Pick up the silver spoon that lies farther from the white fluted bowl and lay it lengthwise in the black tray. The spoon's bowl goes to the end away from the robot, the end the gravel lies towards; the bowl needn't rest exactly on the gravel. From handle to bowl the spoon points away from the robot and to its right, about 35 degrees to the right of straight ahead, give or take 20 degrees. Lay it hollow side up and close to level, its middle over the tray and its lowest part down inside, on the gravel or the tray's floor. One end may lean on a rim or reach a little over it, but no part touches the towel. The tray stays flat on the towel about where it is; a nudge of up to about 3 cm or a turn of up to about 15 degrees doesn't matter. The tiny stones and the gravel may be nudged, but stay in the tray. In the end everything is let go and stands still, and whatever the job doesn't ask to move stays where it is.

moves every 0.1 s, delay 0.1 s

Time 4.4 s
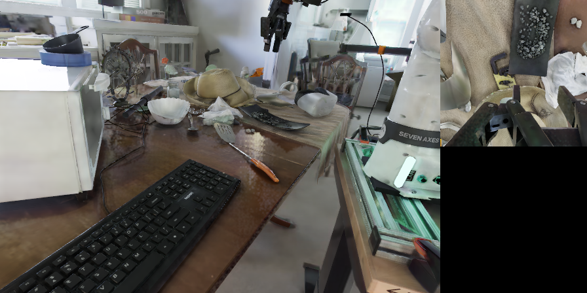C524 R545516489496600499426496433048e613411395

R505495538499500496500
R503495533499500497500
R502495529
R503495525498500498500
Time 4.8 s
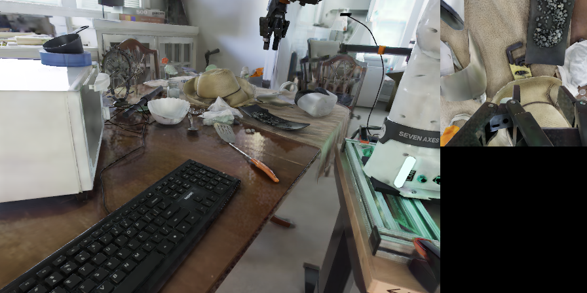C524 R546515499498600501425499434048e607412400

R503495521
R502495516
R501496513
R501496512498500500500
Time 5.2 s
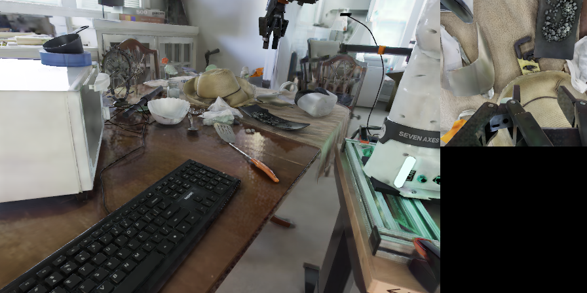C524 R546515504500600502424501435048e604412403

R501496512
R502495513
R502495512
R502496509
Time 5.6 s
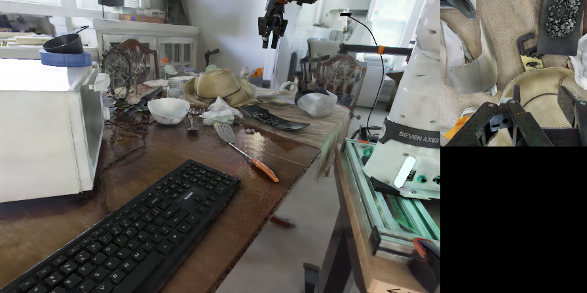C524 R546514507500600502424501435048e602413404

R501496506
R501497504
R501496503
R501496502
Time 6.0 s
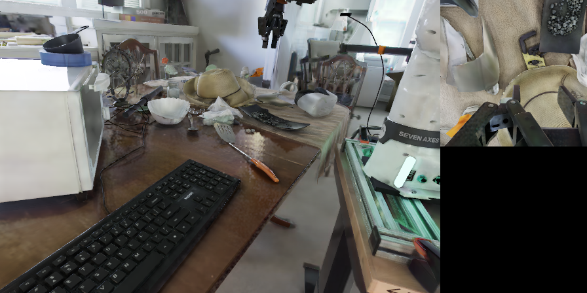C524 R546514509500600502424501435048e601413405

R501496502
R501497502
R501498502
hold
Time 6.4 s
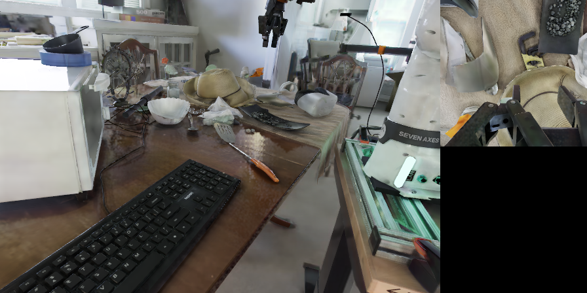C524 R547513509500600500424500435048e601413406

hold
hold
hold
hold
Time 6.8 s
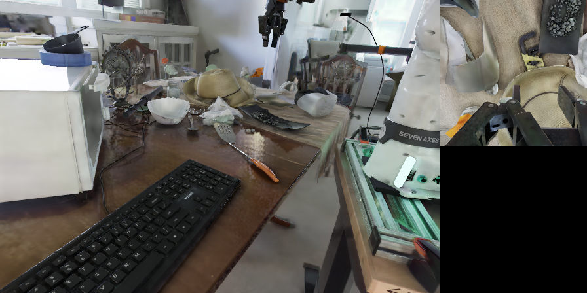C524 R547513509500600500424500435048e600414406

hold
R504504502501499500494
R509507505501497500494
R518516511502494501500
R526524517502491503500
R531530522503489504500
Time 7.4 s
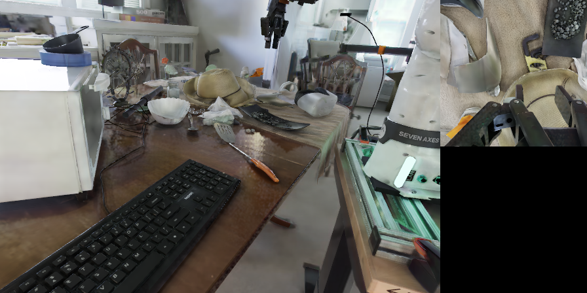C524 R550515511500600499427499432042e600414407

R533533524504488505500
R531533523505488504500
R530533522505488504500
R529532522506487504500
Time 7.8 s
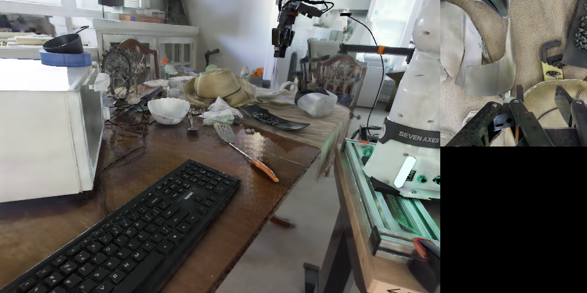C524 R560523517496600500436497423042e599415411

R529532522506487505500
R530533523506486505493
R530534523506485505493
R526530520506487504494
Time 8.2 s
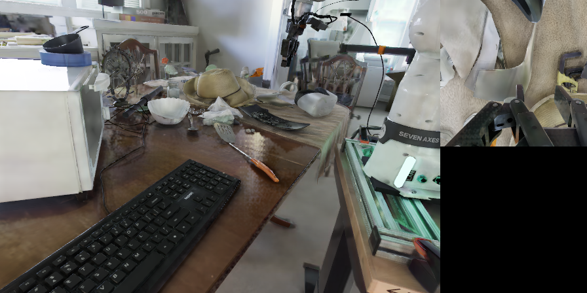C524 R569532523491600502447497415038e598417416

R523533519506487503500
R519533518505488503500
R512527515505491502500
R507526513504494501500
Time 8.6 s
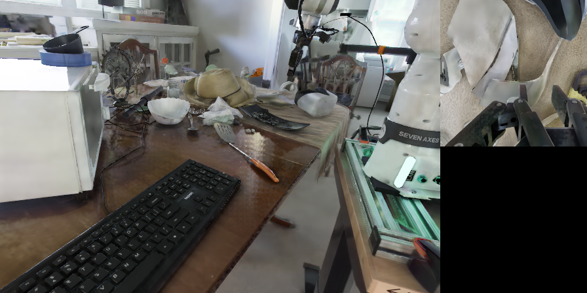C524 R577542528486599502459497409035e596420421

R503523512504495501500
R500521511504496501500
R501519511504497501500
R501516510504498500500
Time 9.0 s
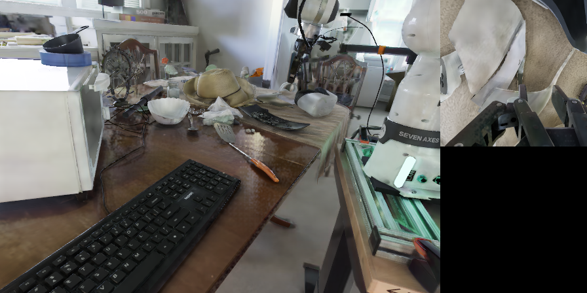C524 R578548530485599502464497407035e595423426

R501511509504499500500
R500510508504499500500
R499509508504499500500
R499510507504498500500
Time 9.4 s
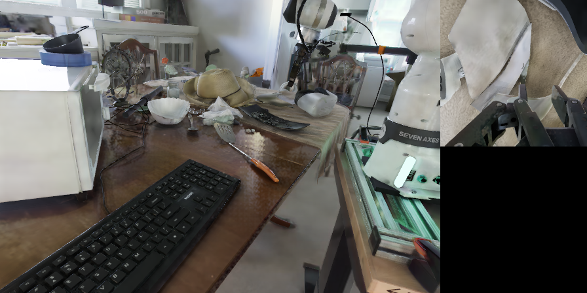C524 R578552531484599503466497406035e594424428

R499510507504498500500
R499510507504499500500
R500507506503500500500
R500504506503500500500
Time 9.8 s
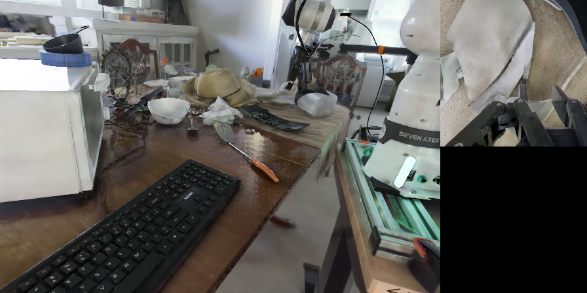C524 R578555531484599503468497405035e593425430

R500502506503500500500
R500500506503500500500
R500500505503501500500
R500501504503501500500
